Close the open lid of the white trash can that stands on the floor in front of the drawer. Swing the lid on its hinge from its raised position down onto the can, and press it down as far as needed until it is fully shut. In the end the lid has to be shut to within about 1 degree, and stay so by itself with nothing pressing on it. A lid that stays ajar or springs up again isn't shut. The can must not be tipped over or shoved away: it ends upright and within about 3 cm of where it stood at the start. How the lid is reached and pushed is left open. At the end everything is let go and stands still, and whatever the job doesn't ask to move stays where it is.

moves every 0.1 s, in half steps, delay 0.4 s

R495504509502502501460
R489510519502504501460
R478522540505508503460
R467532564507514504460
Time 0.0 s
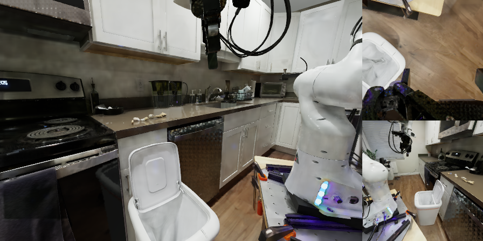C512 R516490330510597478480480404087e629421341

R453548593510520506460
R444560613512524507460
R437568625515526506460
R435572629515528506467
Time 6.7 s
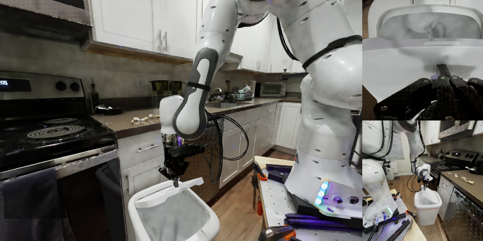C512 R497601376508599492416503445000e549439368

R505596471487500499500
R499572477490500501500
R496554482492500502500
R494538485494500503500
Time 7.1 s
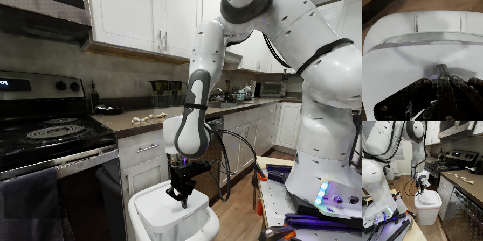C512 R504618369514598484417503445000e540450374

R495528488
R495522488
R496520491
R496512491
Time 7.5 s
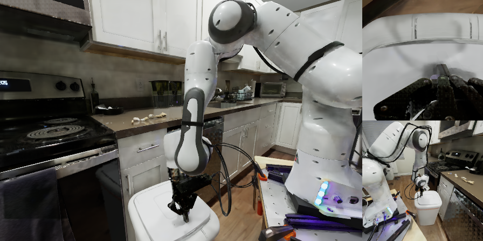C512 R504629367515597482417502445000e535460377

R496512491
R496512491
R496512491
R496512491
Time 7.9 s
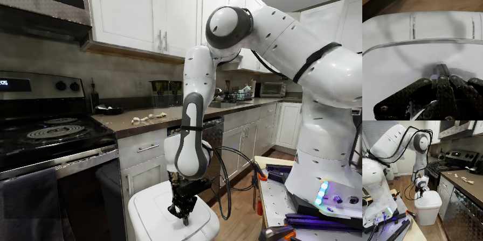C512 R504631367514597482417502445000e534462377

R496512491
R496512491
R496512491
R496512491
R496512491
R496512491
R496512491
R496512491
R496504491
R496494491
R496468491495500502540
R496442491495500502540
R498404492496500500540
R506372490496500500540
R516358488495500497540
R525358489495500497540
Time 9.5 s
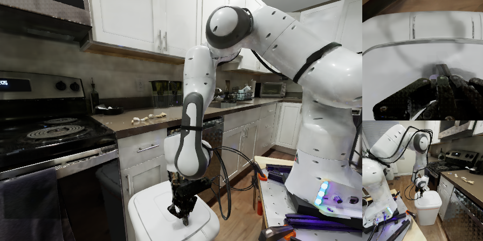C512 R503630367513597482417501445012e535460377

R531382490495500497540
R534408489495500497536
R535440487493500496527
R533460486493500496517
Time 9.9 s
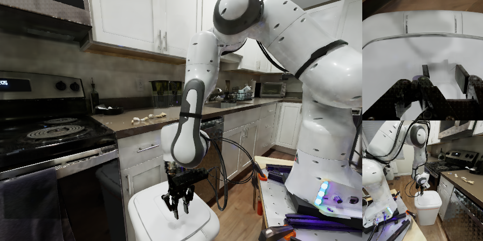C512 R499616367512598482417500445050e540451374

R530472487493500496507
R526478487493500496500
R523478488493498496500
R520476488493498496500
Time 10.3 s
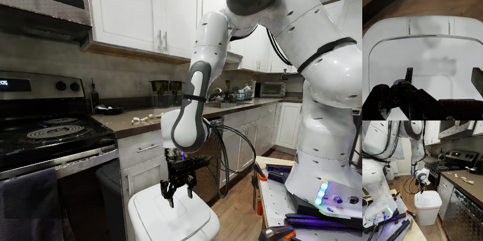C512 R500608367512598483416501445087e545443372

R518478492
R512482495
R507488499
R503496499
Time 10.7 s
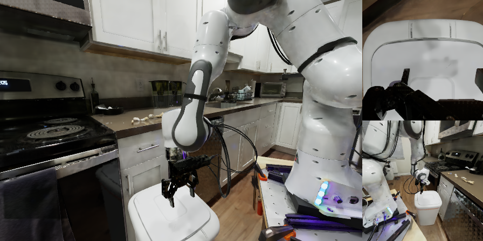C512 R502607366513597482416501445087e546442372

hold
R498504499
R498504499
R497504501
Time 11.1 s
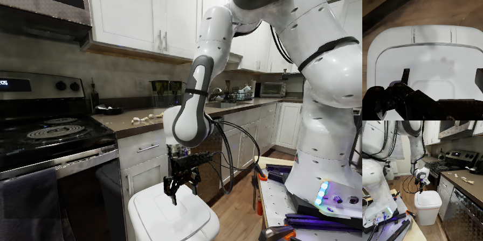C512 R504604366514597480417501444087e548440372

R497504501
R497504501
R497504501
R497504501
R497504501
R497504501
R497504501
R497504501
R497504501
R497504501
R496504500
R496504500
R496502500
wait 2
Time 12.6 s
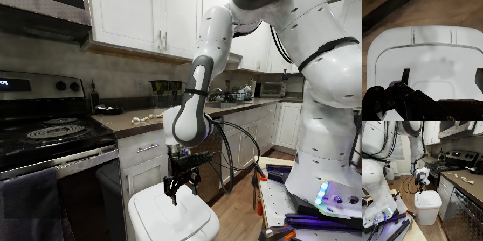C512 R504605365514597480417500444087e548440372

done
